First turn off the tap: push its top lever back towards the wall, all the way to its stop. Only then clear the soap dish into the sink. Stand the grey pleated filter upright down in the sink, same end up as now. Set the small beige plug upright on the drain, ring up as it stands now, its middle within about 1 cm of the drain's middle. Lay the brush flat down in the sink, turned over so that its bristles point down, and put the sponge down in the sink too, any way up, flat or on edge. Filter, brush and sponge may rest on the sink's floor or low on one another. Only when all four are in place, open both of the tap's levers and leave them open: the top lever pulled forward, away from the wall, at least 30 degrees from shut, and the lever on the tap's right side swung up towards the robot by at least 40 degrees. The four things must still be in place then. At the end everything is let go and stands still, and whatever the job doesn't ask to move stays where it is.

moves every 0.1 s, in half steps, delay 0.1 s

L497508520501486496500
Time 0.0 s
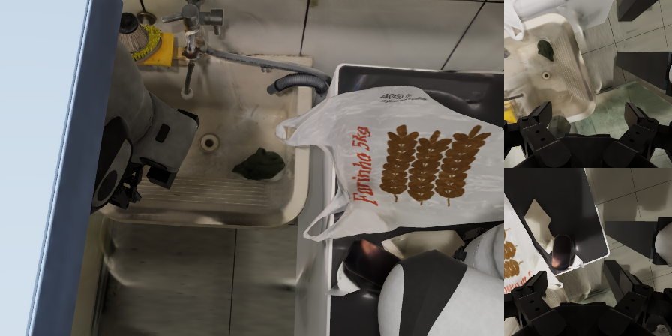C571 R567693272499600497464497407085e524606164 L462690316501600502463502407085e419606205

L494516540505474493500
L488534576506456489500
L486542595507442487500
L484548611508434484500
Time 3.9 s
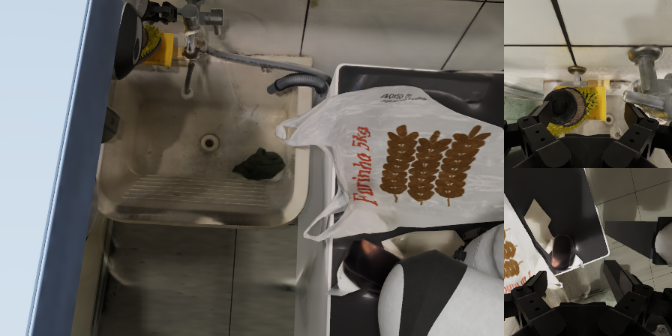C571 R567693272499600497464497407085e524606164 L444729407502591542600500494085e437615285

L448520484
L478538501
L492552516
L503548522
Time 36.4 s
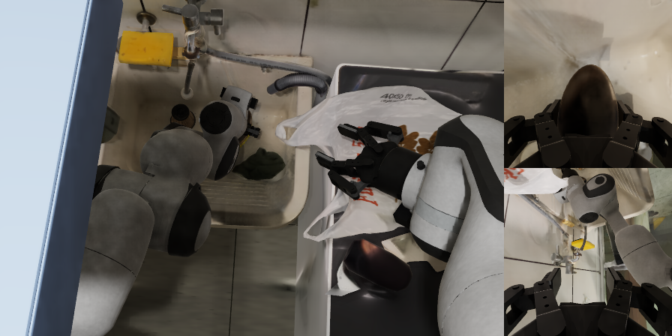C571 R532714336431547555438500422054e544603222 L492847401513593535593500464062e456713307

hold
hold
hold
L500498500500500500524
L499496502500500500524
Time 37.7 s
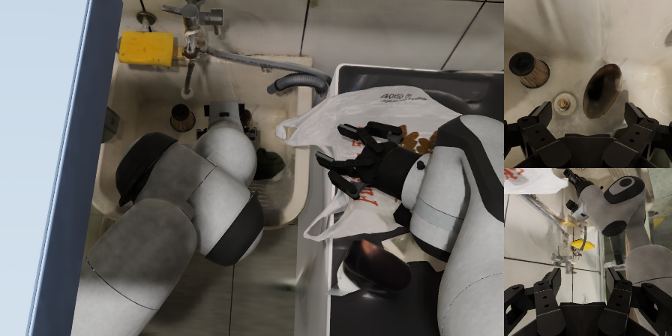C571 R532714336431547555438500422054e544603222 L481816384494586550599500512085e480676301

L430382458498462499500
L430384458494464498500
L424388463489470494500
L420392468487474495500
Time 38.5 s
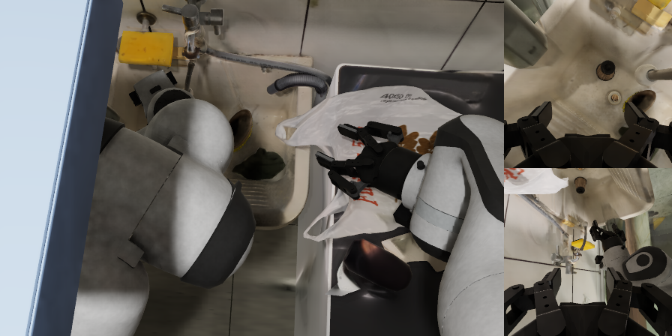C571 R532714336431547555438500422054e544603222 L449771372480593530580497560085e474633287

L436408567493440485500e523492472
L441420587495432483500e523520500
L460442607498434487500
L470456608500436487500
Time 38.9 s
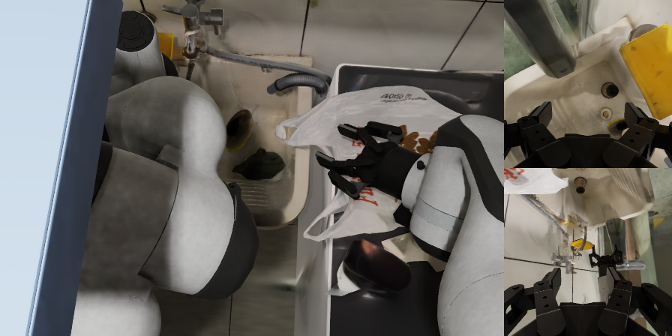C571 R532714336431547555438500422054e544603222 L437754388481597517543492590085e475631284

L477470594501446490500
L484474581501456492500
L493482557502470494500
L495486543501480496500
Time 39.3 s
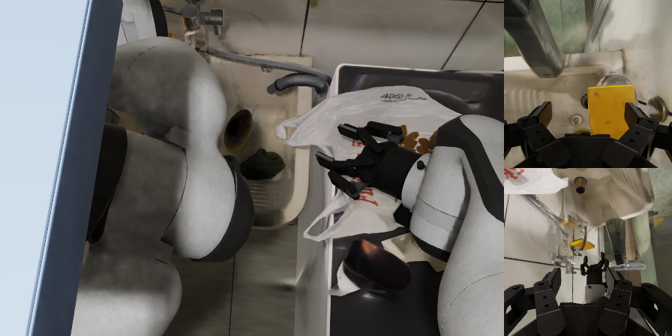C571 R532714336431547555438500422054e544603222 L433749402482598512512490599085e475638291

L497494520501492496500
L501496509
L505498504
L505498504
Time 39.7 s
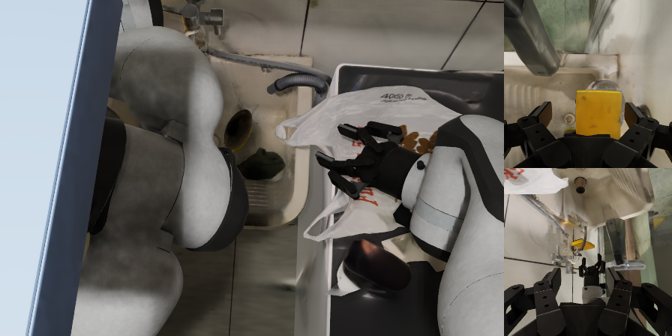C571 R532714336431547555438500422054e544603222 L432748405483598511506490599085e473641294

L504496506
L502496505
L503498503
hold
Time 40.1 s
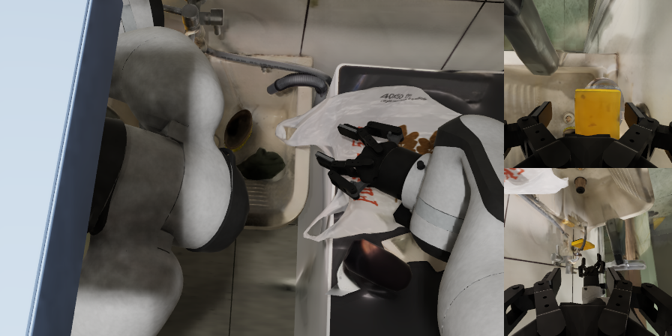C571 R532714336431547555438500422054e544603222 L432748406484598511506490599085e474641294

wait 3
L498518516502504501500
L498538531502508501500
L499562532502506501500
L498570523500504500500
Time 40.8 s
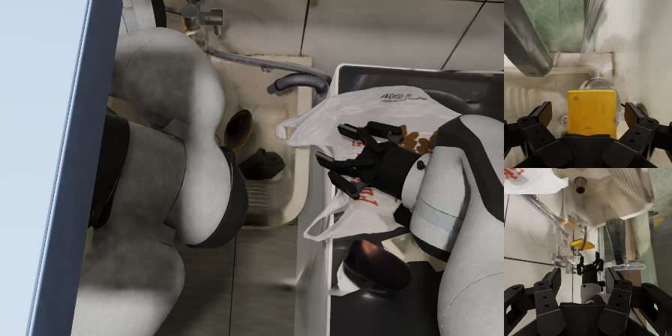C571 R532714336431547555438500422054e544603222 L432755410483598513510489599085e473645297

L502552511
L502536507
L499514504
L499504502
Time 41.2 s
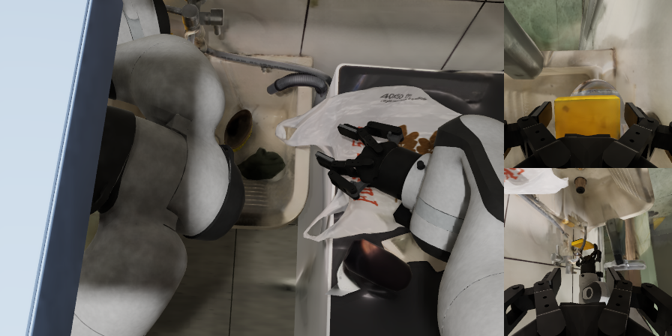C571 R532714336431547555438500422054e544603222 L432763411483598513511489599085e472651301

hold
hold
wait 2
L500500500500500500460
L500500500500500500460
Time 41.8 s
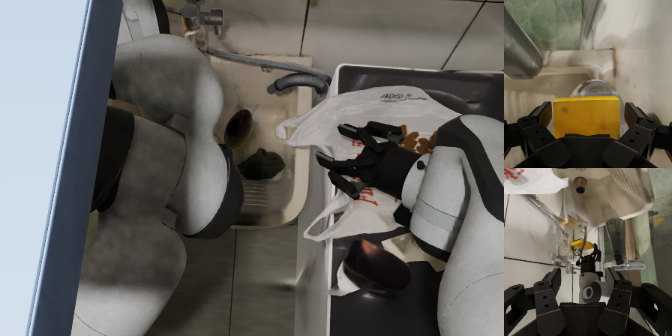C571 R532714336431547555438500422054e544603222 L432763411484598513511489599082e472651301

L501500498500500500460
L501500498500500500460
L500482489500500500460
L499460478499500502460
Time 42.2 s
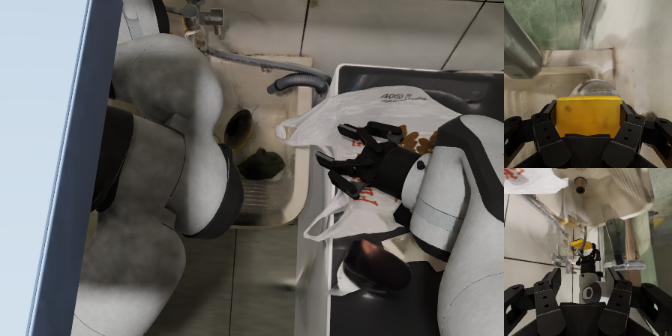C571 R532714336431547555438500422054e544603222 L432762411484598513511489599066e473649299

L499460455498504506460
L499474436498508512490
L497514406496514522490
L496530384496518528490
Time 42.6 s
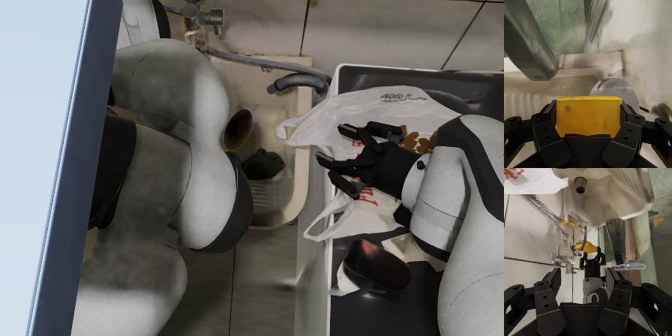C571 R532714336431547555438500422054e544603222 L432758399477597512518492598066e478644292

L501548384496518528490
L500556398500516525490
L500584441502512520490
L502608469505510515490
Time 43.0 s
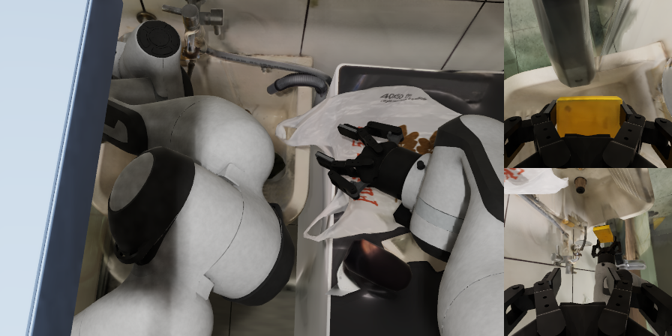C571 R532714336431547555438500422054e544603222 L432771378461591514531499595066e488649284

L509628505508508507490
L512634521509506503490
L512634532508504501490
L512632532510504501490
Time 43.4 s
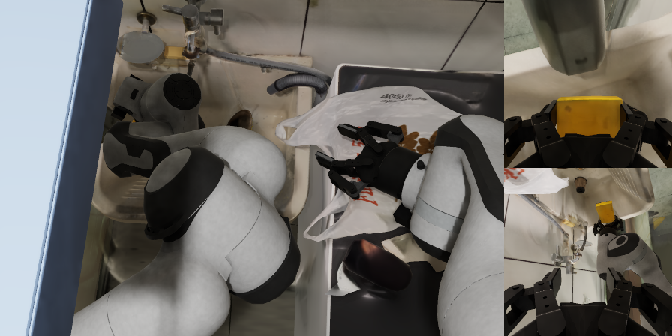C571 R532714336431547555438500422054e544603222 L434799379458589520536496593066e491668290

L515634529510504501490
L516634527510504501490
L508626531505502498490
L501618532503502492490
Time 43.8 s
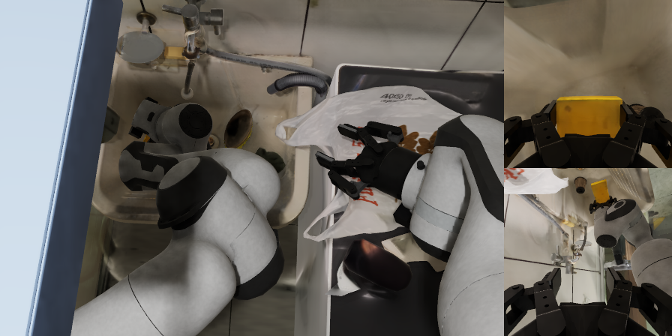C571 R532714336431547555438500422054e544603222 L437823382458587525538492592066e488689294

L492594533499498485490e427564544
L489578530497496484490e422546547
L489552524496498486490
L494538517497500490490
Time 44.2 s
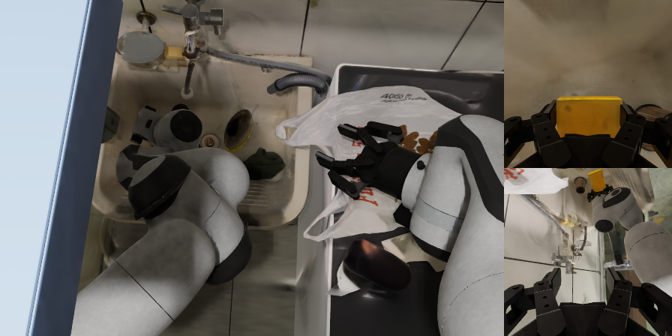C571 R532714336431547555438500422054e544603222 L435843388467591523536489593066e475704301

L502518505
L503504503
hold
hold
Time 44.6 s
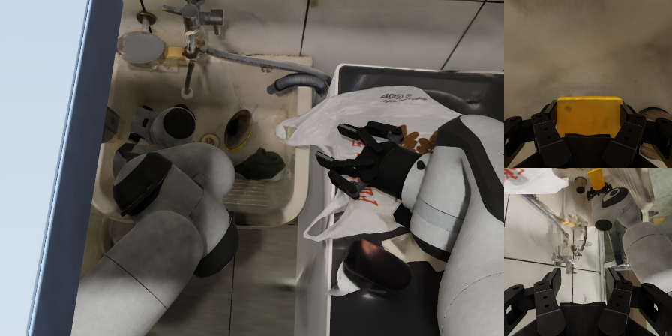C571 R532714336431547555438500422054e544603222 L435846388469592523536489593066e471706303

hold
hold
R500500500500500500474 L500496500500498500519
R500500500500500500474 L500496500500498500519
R500500500500500500477 L504472495501500503519
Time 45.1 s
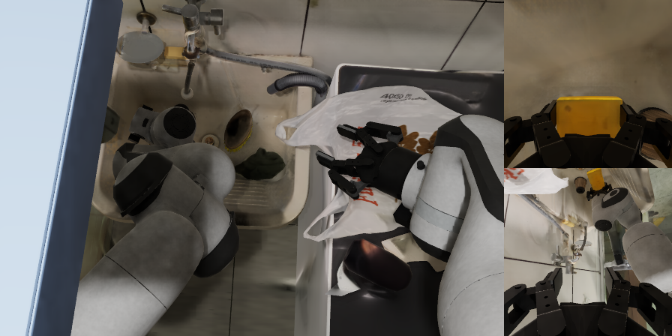C571 R532714336431547555438500422042e544603222 L435846388469592523535489593072e473704302

R500500500500500500486 L506452489503500503513
R500500500500500500494 L515410476514492515500
L522386468523486525500
L518368466516488516500e593410440
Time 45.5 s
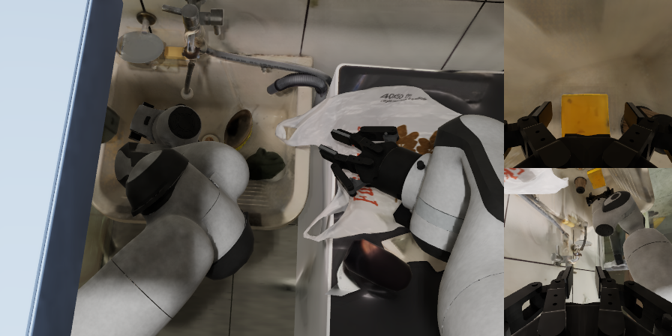C571 R532714336431547555438500422028e544603222 L436833387462589527533485593085e478696300

L513366469499492497500
L483362488485494482500
L479356505484498479500
L504372482484500479500
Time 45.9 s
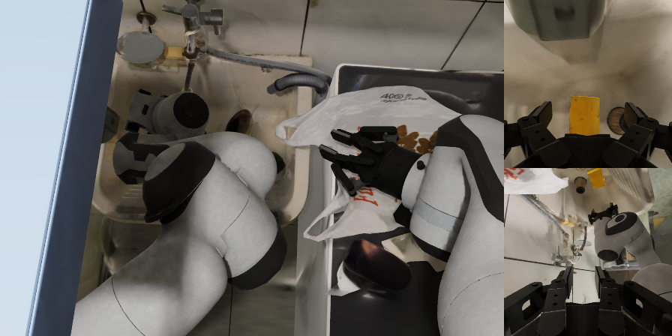C571 R532714336431547555438500422027e544603222 L437801383464590523527486595085e486667294

L512374472486500480500
L499368478486500480500
L492362487486500480500
R486510521500498500500 L498364487486500480500
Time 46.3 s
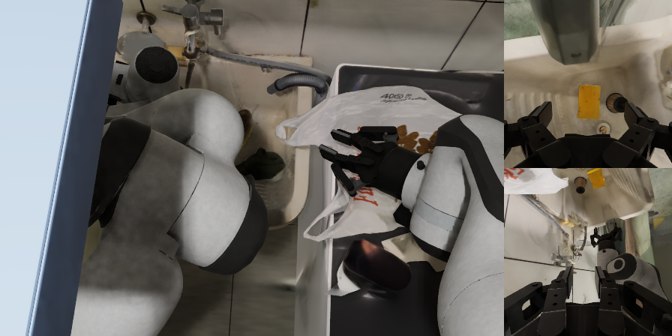C571 R532714336431547555438500422027e544604224 L438774379478597514525492597085e476639289

R474520544502496501500 L502368484485498482500
R452538581501492503500 L508368494487498483500
R442548603501492503500 L512366508489500483500
R437550618503492503500 L527376533492500487500
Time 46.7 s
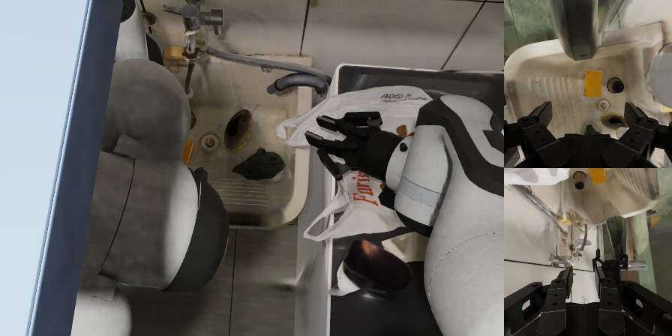C571 R525719347428546552441499419027e545609233 L439749378490599506523496597085e467622281

R436550622503492503500 L539384552495500490500
R435550619503492503500 L551406573500500494500
R436552622503490503500 L554420581502500494500
R435552619501490503500 L544440575501500496500
